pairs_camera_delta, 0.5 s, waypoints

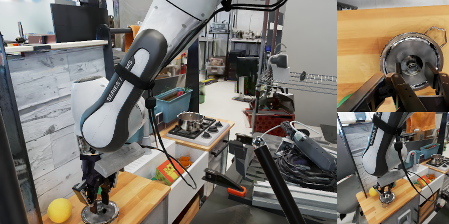R -184 250 718, 0 95 32, -54 27 -80, 40. Camera 638, 0 -95 -32

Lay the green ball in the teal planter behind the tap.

position x=-3 y=-62 z=+12 rotation rx=+1.5 ry=-0.7 rz=+2.2 grip=+48
